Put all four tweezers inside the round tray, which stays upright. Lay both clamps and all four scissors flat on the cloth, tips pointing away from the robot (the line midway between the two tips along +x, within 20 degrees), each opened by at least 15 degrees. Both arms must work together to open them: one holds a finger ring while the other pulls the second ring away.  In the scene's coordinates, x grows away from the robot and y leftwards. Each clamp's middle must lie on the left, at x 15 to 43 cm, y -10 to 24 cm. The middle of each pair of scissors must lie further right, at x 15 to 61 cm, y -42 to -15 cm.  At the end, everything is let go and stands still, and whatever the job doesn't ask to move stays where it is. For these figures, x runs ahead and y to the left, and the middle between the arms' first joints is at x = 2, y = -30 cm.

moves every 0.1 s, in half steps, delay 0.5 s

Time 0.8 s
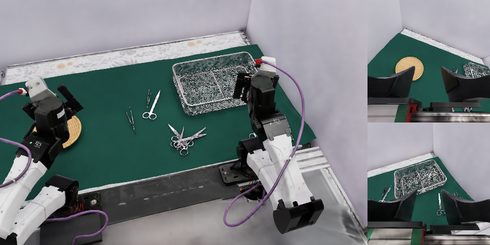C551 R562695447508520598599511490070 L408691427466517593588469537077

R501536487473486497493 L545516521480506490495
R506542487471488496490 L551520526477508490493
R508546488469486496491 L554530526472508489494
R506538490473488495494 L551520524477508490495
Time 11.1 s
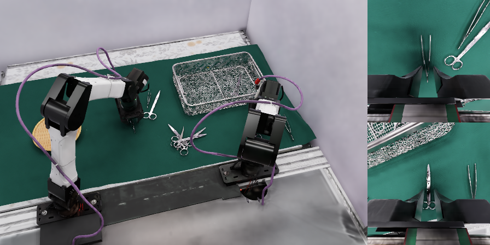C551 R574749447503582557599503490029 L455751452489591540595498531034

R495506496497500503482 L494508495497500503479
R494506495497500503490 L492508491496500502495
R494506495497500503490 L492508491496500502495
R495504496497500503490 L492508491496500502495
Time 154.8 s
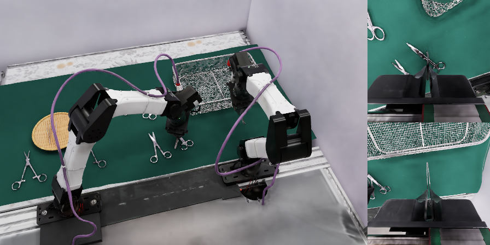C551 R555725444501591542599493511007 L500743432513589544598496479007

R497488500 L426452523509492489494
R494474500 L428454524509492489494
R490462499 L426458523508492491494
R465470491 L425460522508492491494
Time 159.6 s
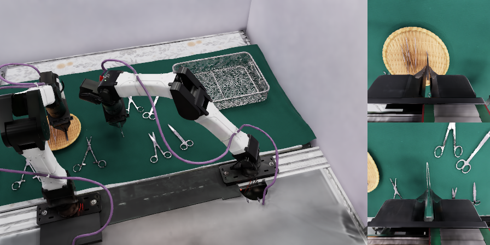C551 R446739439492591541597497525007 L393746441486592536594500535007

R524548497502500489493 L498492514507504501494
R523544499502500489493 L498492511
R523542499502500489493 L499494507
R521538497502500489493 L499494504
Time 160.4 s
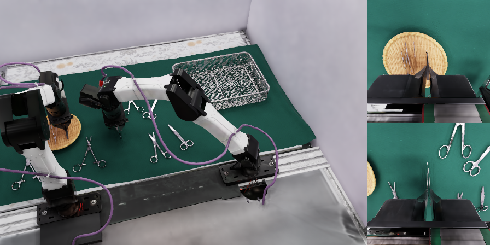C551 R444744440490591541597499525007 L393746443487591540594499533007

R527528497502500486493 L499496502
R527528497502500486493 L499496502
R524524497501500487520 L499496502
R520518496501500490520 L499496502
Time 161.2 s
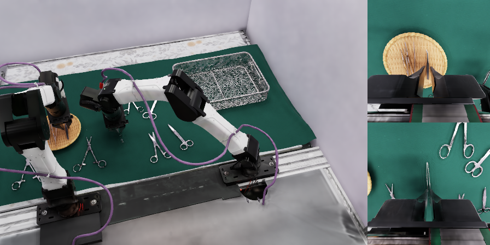C551 R444747440492591542597497525007 L393746443487591540595499533017

hold
hold
hold
hold
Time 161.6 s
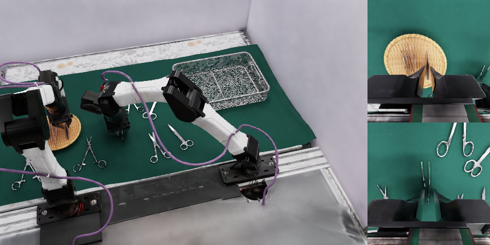C551 R446749439495591542597494525026 L393745444487591540594499533017

R493478502500500506500
R487458502502500513500
R480428504504500520500
R473400506506500527500
R469380508508500531500
R499382504505496528500 L499484504507500501500
R534398501503492521500 L498468511511500502500
R549422498501488514500 L497460513514500502500
R556442496499484513500 L497438519520500504500
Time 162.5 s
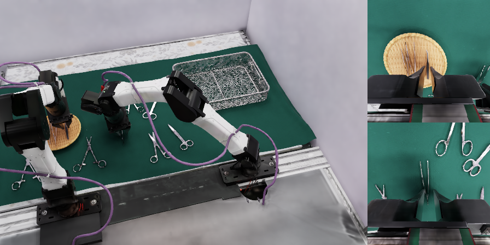C551 R447748439496591542597493525026 L393745443487591540594499533017

R552456501500480516500 L496422520522500506500
R560468502498480514500 L497414519523502507500
R560466502497478516500 L526434507516502503500
R551460500497476519500 L556462491504500501500
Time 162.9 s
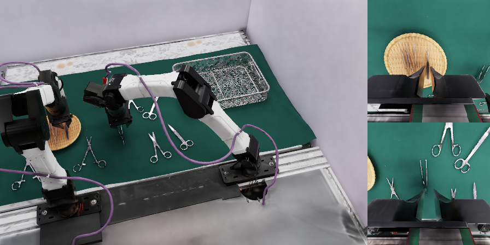C551 R450738438490589544597498526026 L393744444487590541594499533017

R549464498497476519500 L578484478
R552466495495476517500 L592498474491500498506
R555470495497476516500 L589502472493496499506
R555474495495476514500 L580506469493494499500
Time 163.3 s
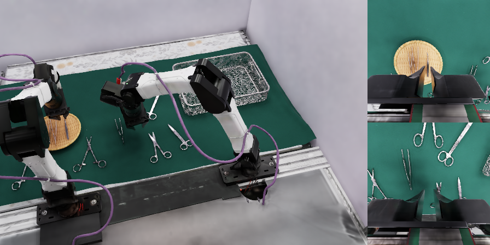C551 R465736437490590543595495531026 L392734447485585550594497533017

R558474495495474514500 L582508468492492501500
R558476495495474514500 L582508468492492501500
R558478495497474513500 L579508468492492501500
R553480494497474513500 L580508469492492501506
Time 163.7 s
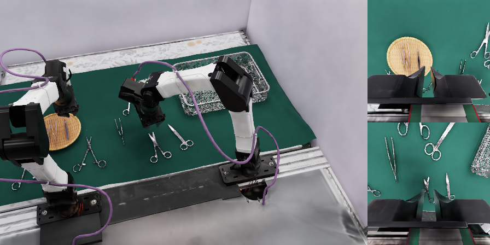C551 R478735436487591540592497538026 L404730446487585551595497531020

R549482493498474511500 L579506474492492501506
R543484493498476511500 L575508475492492501505
R522486496498480511500 L548512481493492502500
R507486498498482511500 L538514481492490503500
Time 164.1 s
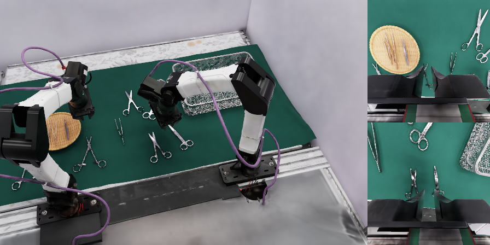C551 R492734435484591537589497545026 L418731442487587547595497531022

R496488499498484511500 L533512484493492505500
R496490499496486510500 L536510486493494505500
R494488498498488511500 L534510485496498505500
R492486501499490513500 L525510487496496505500
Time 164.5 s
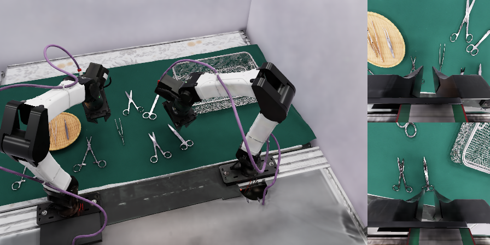C551 R503733434482592535586498551026 L431731439489589545595496531028

R491488498498492511500 L516510488496496505500
R490488499498492511500 L514508491496498505500
R487488499498492511500 L512508492496498505500
R487488499498492511500 L514508491496500507500
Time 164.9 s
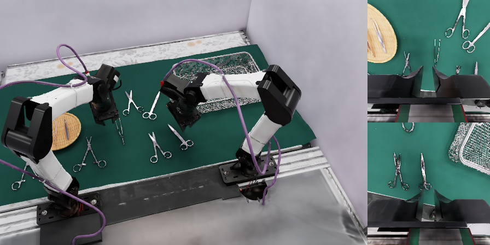C551 R506733434481592534584498554026 L438732437488590543594496534028

R487488499498492511500 L516510490496500507500
R486488501498494511500 L514510491496500507500
R486488501498494511500 L505508491496500505500
R486490501499494510500 L498508493498500506500
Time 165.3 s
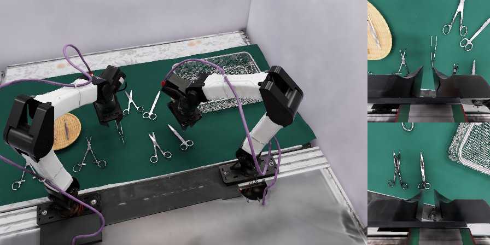C551 R506733433480592534583498555026 L441732436488590542594496535028

R487492499501496508500 L498506493498500506500
R489496501500498506500 L497506495498500506500
R493498502 L497506495498500506500
L498506496
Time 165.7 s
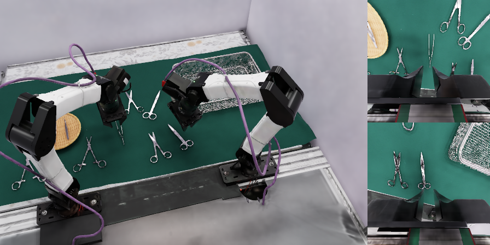C551 R506733433479592533583499556026 L444732436488590541594496535028

L498506496
hold
hold
hold
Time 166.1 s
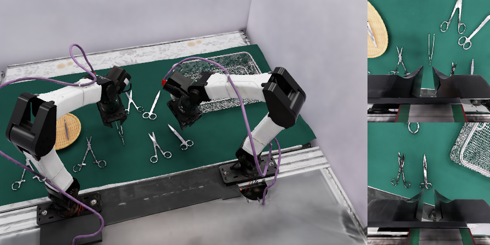C551 R505732433475591532582502558026 L443732435487590541593497536028

hold
hold
R493516505 L503516505500502500500
R484530510 L505530512500504500500
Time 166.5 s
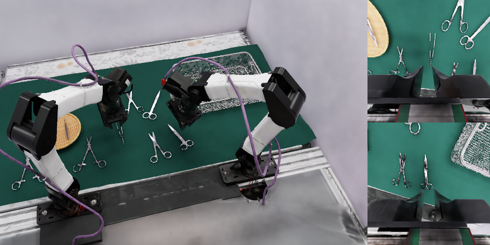C551 R505732433474591532582503558026 L443733435486591540593499536028

R475552513501500498500 L508552521500506500500
R473566513 L510564525501508498500
R474564512 L509566524501508498500
R477542511 L504552517501508498500
R481532513 L505542512501508498500
R486530509 L503536508503506497500
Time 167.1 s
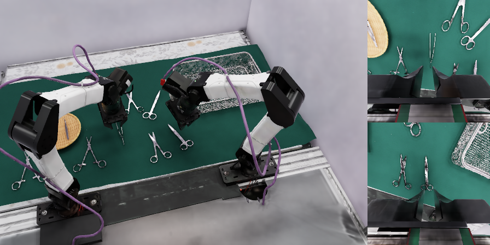C551 R503733434474591532582503558026 L444735436485591540593500536028

R493534505 L500538503501506498500
R496534502 L498540499
R497524500 L497530497
R499520502 L497528497
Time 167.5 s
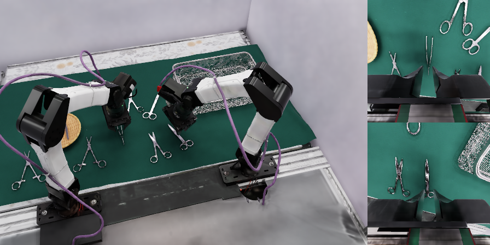C551 R501742436475592531582502558026 L445743438485591540594500534028

R500522500 L497528497
R503524500 L495530496
R504526498 L495532493
R504522498 L495530493
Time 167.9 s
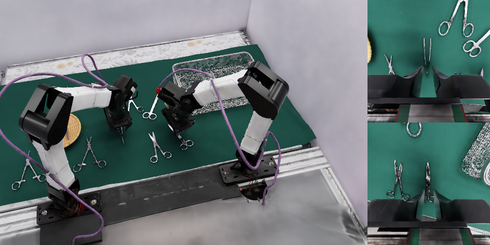C551 R499746436474591532582503558026 L446746440486590541594500534028

R501516498 L497524495
R501514498 L495518496
R501512498 L494516495
R504510498 L495514493
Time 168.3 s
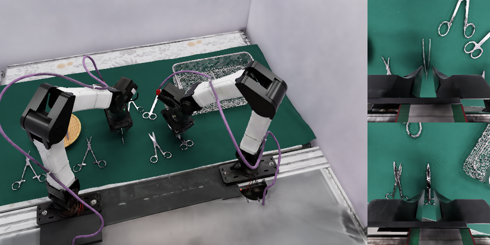C551 R499748437474591532581503558026 L446748440486590541594499533028

R505510497 L495514493
R505510497 L495512493
R505508497 L498508496
R504506498 L498508496
